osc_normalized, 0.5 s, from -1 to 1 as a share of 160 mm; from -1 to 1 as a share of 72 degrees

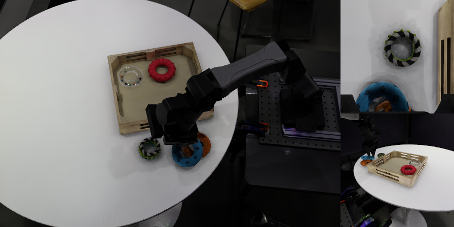R 406 223 55, 33 9 -94, 31 -95 2, 41. Camera 402 740 1071, 4 -51 -86, -100 -9 0

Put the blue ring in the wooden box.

[-0.008, -0.003, -0.003, -0.001, 0.001, -0.003, -0.13]
